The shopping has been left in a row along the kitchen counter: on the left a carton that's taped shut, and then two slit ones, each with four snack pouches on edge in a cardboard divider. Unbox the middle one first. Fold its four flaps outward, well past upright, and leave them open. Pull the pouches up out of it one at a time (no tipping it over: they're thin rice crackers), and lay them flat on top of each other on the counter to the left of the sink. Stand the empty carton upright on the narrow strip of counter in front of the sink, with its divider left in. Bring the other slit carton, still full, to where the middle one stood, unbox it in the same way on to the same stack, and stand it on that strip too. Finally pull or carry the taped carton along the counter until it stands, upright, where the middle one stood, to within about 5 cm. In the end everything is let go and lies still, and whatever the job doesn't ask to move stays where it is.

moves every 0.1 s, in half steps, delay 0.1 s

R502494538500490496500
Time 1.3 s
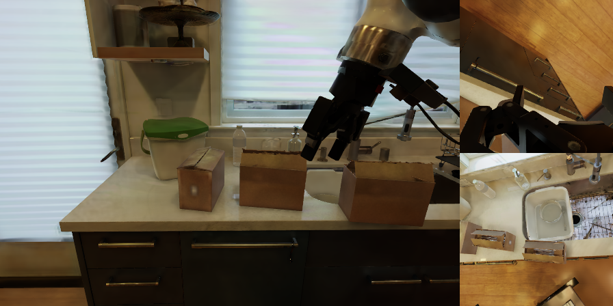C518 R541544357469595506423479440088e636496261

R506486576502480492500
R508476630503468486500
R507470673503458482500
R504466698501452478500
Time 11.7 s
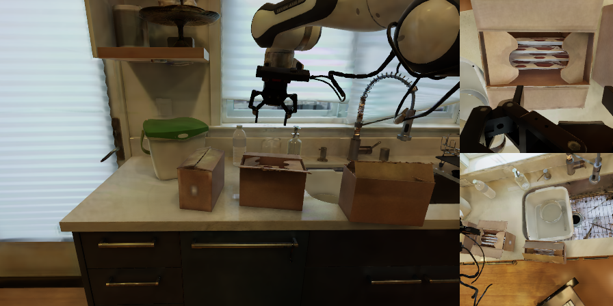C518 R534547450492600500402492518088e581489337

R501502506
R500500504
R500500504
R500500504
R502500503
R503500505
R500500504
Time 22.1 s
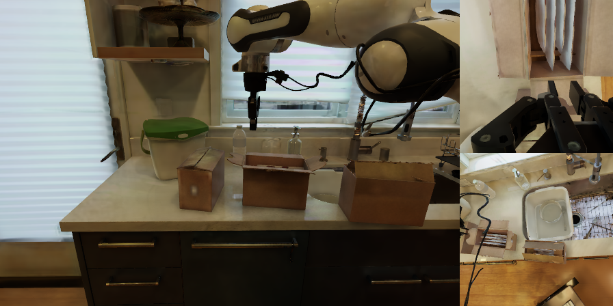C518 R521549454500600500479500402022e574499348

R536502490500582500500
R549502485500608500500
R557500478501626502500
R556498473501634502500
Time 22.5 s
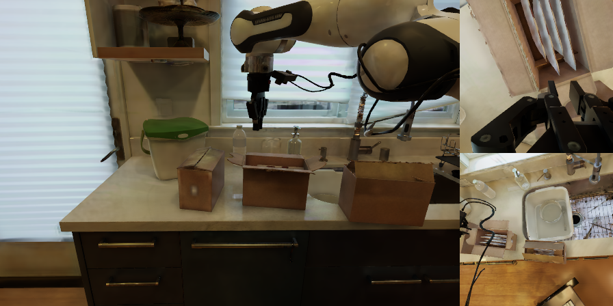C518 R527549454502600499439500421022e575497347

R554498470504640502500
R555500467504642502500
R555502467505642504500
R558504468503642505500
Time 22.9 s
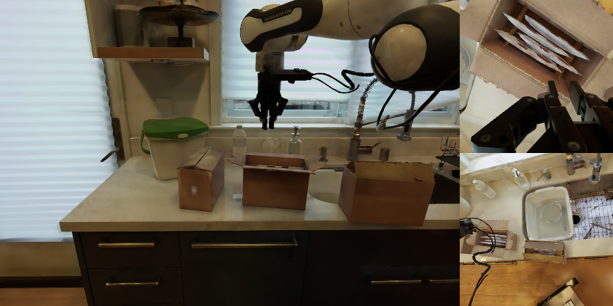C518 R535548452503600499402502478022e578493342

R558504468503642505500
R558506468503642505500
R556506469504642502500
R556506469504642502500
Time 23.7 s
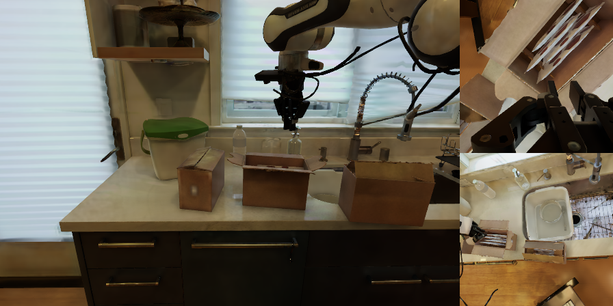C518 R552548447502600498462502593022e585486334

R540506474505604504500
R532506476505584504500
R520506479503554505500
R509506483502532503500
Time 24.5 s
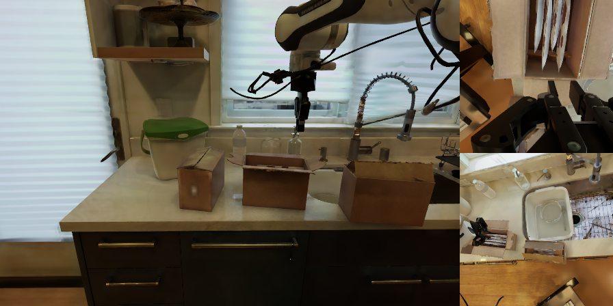C518 R558548445502600498511501599022e589484330

R499502491502504503500
R499502491
R501500495
hold
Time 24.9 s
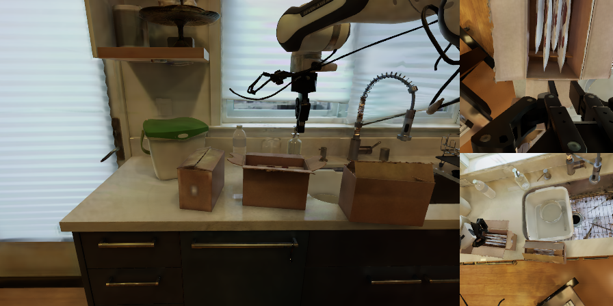C518 R558549444500600499513501599022e589483329

hold
hold
hold
hold
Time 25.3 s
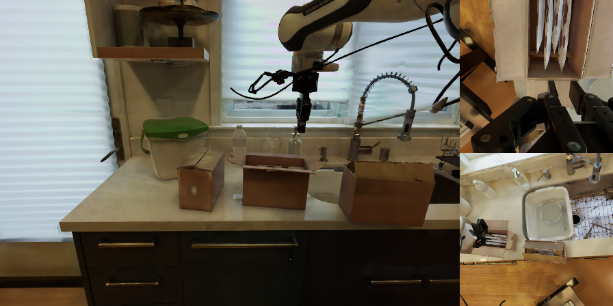C518 R558549444500600499513501599022e590483329

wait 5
R499524503498500501500
R500546500496502500500
R502588499491502501500
R501620497485504502500
R501626497486504504500
R502622499487504505500
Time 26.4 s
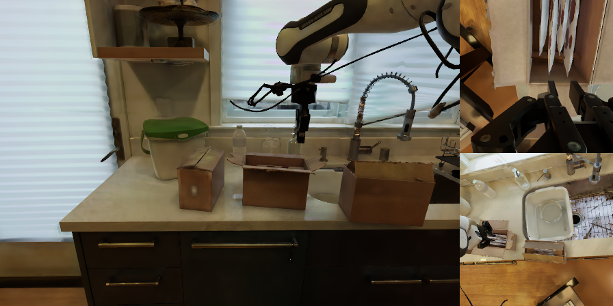C518 R559562443501600495515505599022e588484330

R500600500490502506500
R497580499492500507500
R496568500495498508500
R496564500496498509500
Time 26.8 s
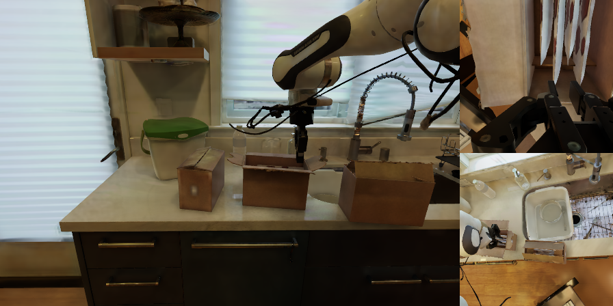C518 R559576443502600491517509598022e585486334

R495558499498498508500
R496554500498498508500
R495538499497498507500
R495524499497498507500
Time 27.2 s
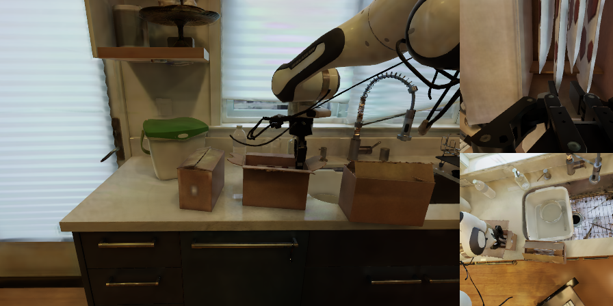C518 R559584443502600490517509598022e584487335

R494512501498498508478
R494506501498498508478
R494506501498498508481
R493506500498498508489
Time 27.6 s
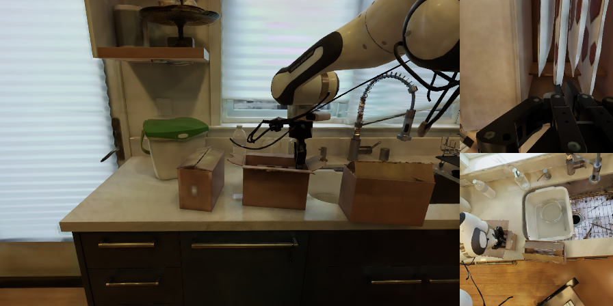C518 R559585443501599490517510598011e583487336

R495504499499498505489
R495504499499500503489
R493504497
R493504497
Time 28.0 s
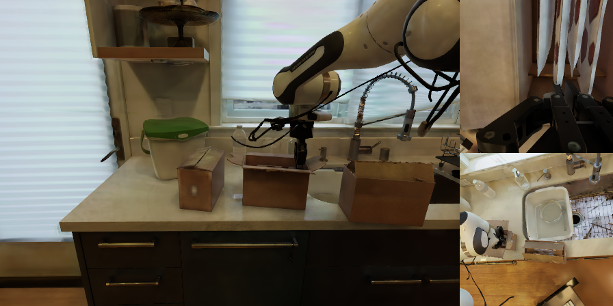C518 R559585443499599490516510598011e584487336

R495504496
R496504498
R496504498
R498504497
R498504497
R498504497
R498504497
R498504497
R498504497
R498504497
R500504496
R500482500
R498460504
R498434508
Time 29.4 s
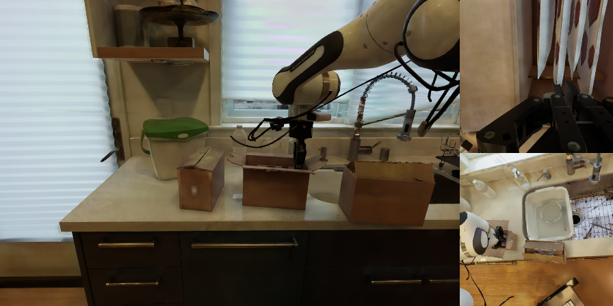C518 R558585443499599490516510598011e584487336

R500408512
R504386511
R508372509502502499490
R509348504505502497490
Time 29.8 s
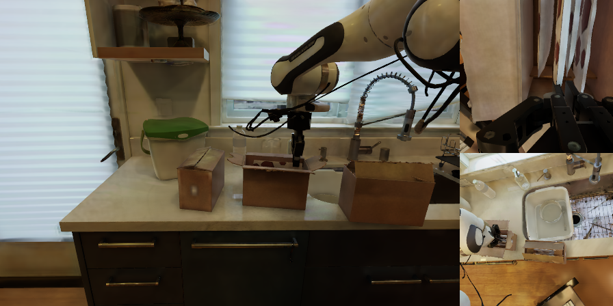C518 R556574445498599490514510598011e585487335

R509328499510504497490
R510332501510490494490
R514348503509478492490
R514388520507444489490
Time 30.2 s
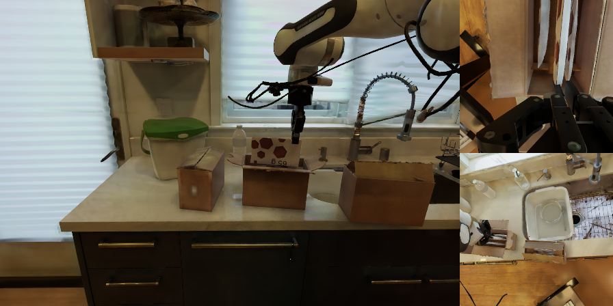C518 R554553445495600494510506599011e586486334

R514426536504416488490
R517460553503394486490
R517482564503382486490
R517494571502374485490
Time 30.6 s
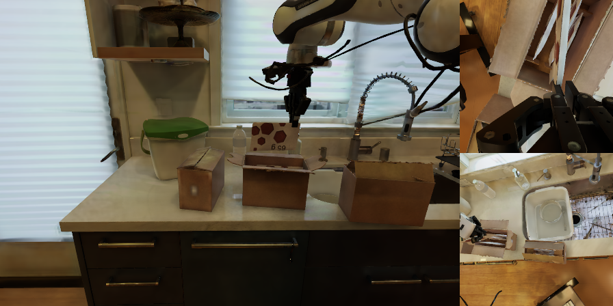C518 R553545449496600496463502593011e586488336

R514496571502370485490
R513494572502370485490
R511492573502370485490
R512492574504370484490
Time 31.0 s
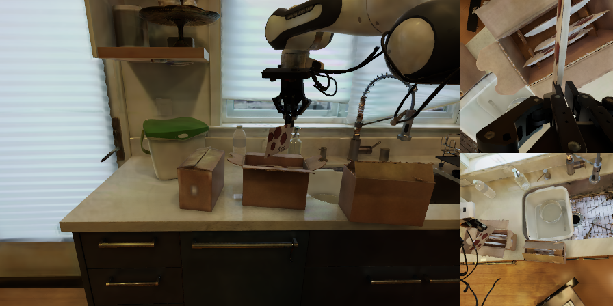C518 R551547458499600498413500549011e582493345

R514492578507368480490
R515496580508368479490
R513496581510370478490
R511498584513370478490
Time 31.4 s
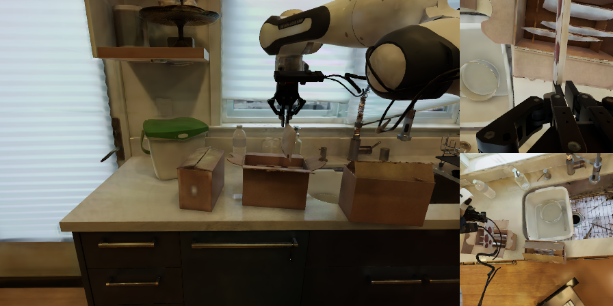C518 R550549468502600502401503484011e581499352

R508498588517370478490
R508502591520370479490
R508504588522370478490
R505512590522370478490
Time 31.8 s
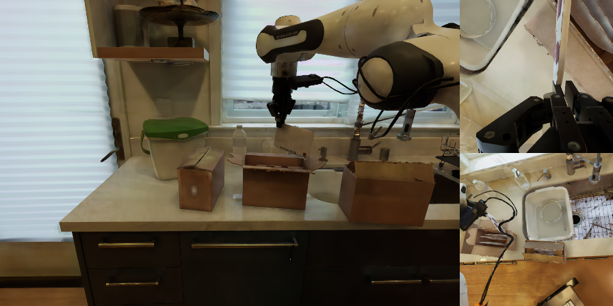C518 R548552479502599512433510426011e581504357

R503518591524370478490
R497534593528376481490
R494548595531382482490
R485576595534392487490
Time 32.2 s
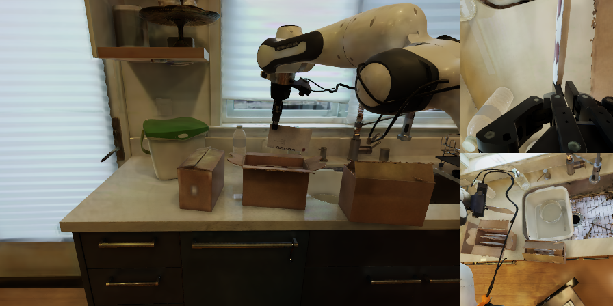C518 R545558491494597524491524403011e583507361

R476600596536400490490
R471608587535416496490
R469610577532430499490
R475586559526448501490
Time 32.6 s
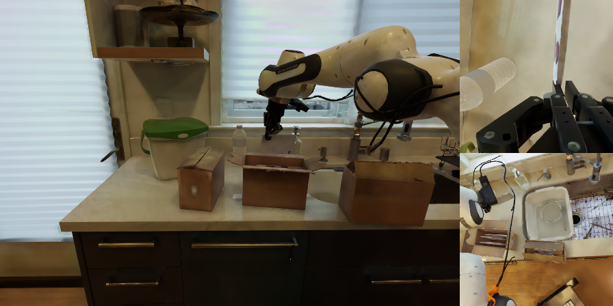C518 R540574504481592535534539414011e585512366

R481562546522462501490
R490528529515476498490
R497504518510486497490
R499490510507492496490
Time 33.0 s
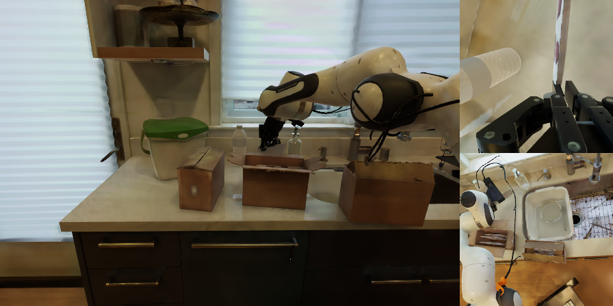C518 R537584509475589538545546423011e586517369

R501484506505494497490
R504486507505496497490
R506486506
R506488506
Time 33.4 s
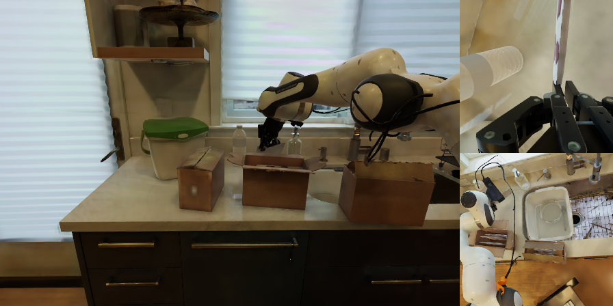C518 R537583510474588539547547425011e586518369

R504490502
R504494500
R504498500
R503500498
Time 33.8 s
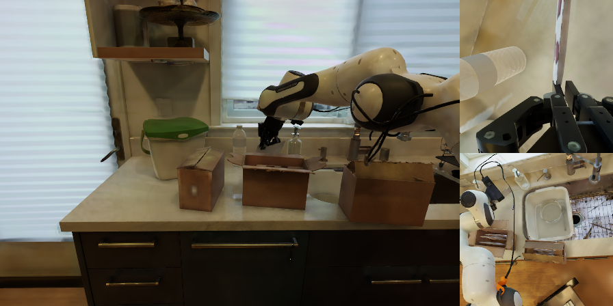C518 R537582510474588540547548426011e586518369

R503500498
hold
hold
hold
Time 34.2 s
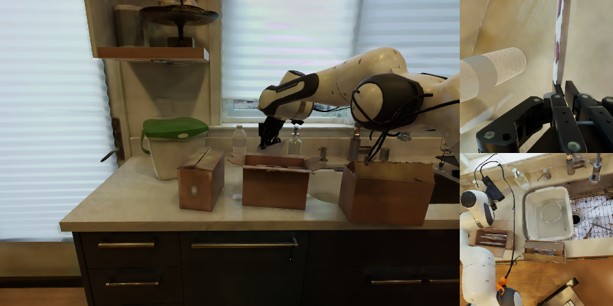C518 R538582510474588540547548426011e586518369

hold
hold
hold
R502502496
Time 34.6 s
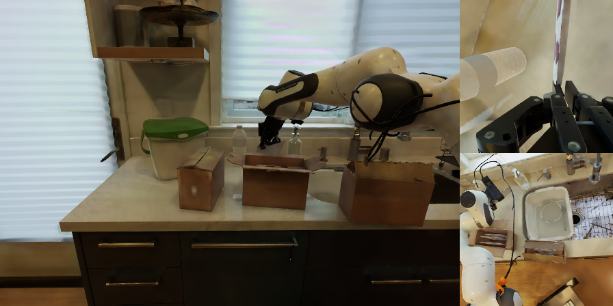C518 R537582510475588540548547426011e586518369

R503502498
R503502498
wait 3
R501520497
R501538497
R502550499
R500554504
R499552510
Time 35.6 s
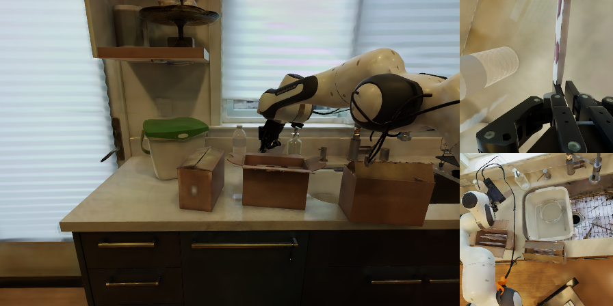C518 R538587508476589538548545425011e586518369

R498548513
R498536515
R496522516
R495512519505500501517
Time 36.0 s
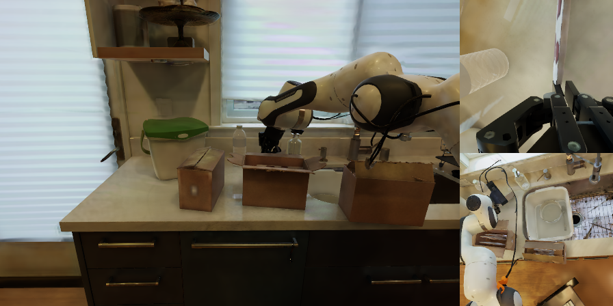C518 R538593507476590537548544424011e586518370

R495506519507500503517
R494506517504500502517
R494508513504498502508
R501518502
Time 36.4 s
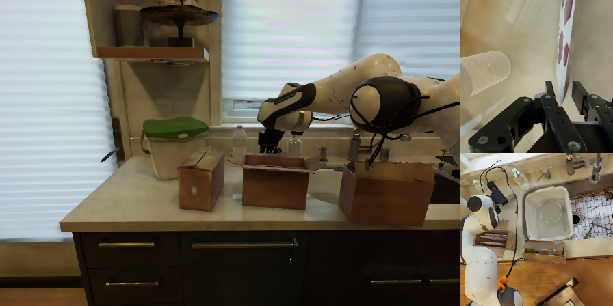C518 R538593509476589539547546425028e586519370

R507526491
R513534478
R517540466
R518542459
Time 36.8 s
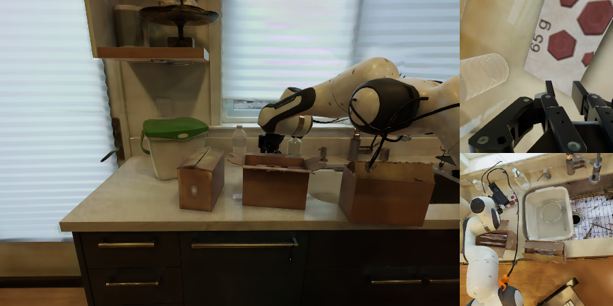C518 R539598509476588541548548426028e586520371

R519540454
R509530464
R501522474
R489510490
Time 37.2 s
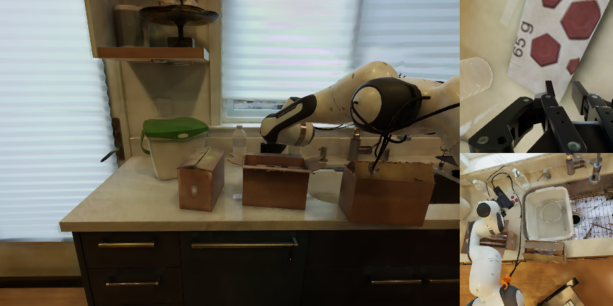C518 R541605507476588541548548426028e587520371

R483504503
R479506515
R475508524
R487504505
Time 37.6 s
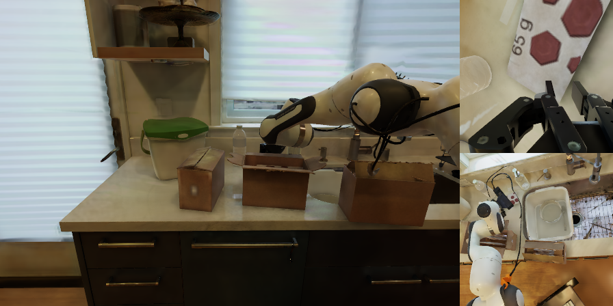C518 R539606508475587542548548427028e587521371

R502498485494502501500
R518484464494502501500
R526470450494502501500
R531434439494502501500
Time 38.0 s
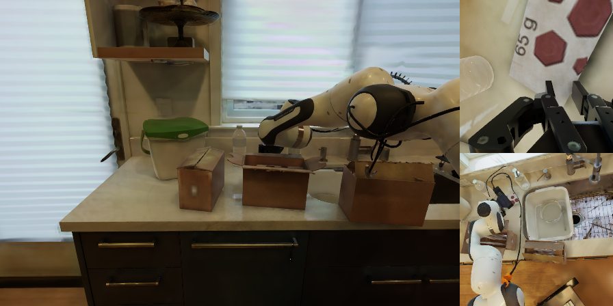C518 R539606509475587542548548427028e586521372

R531398430494502501500
R529366415487520501500
R526348399479538501500
R524350383468564498500
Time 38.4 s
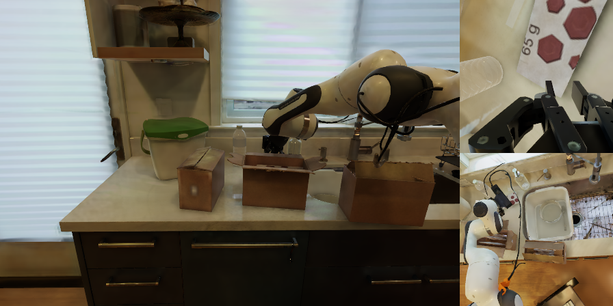C518 R543591504477588542543548423028e587511365

R523360379462584495500
R523378382462598495500
R524394392463604496500
R527412409467610499495
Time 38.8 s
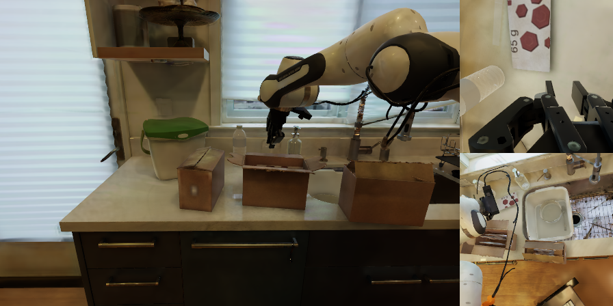C518 R543571490493594532507533406028e584501355

R530422422470614501495
R533434431474624504500
R534440436478632506500
R532450444484638508500
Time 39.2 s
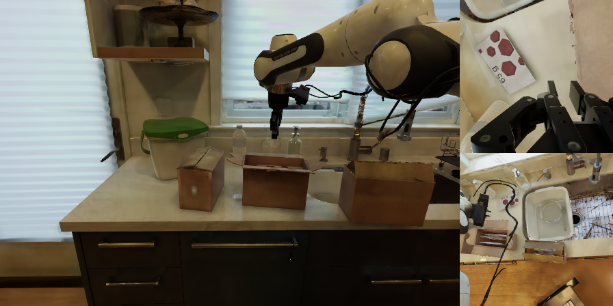C518 R547560479505598519452519414022e581499352

R528458449486640508500
R524470451487642510500
R520476451488642512500
R517478450491644512500
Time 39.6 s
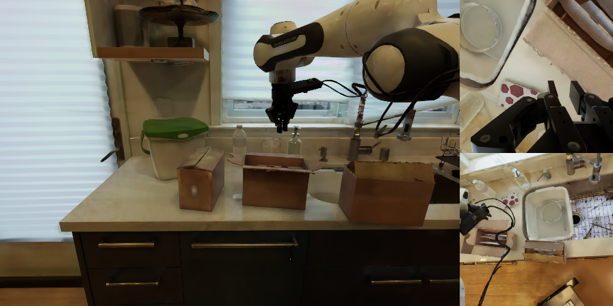C518 R551555472509599509407512464022e580499352

R516478449494644513500
R514478445496644512500
R515478440497642511500
R517478431497642511500
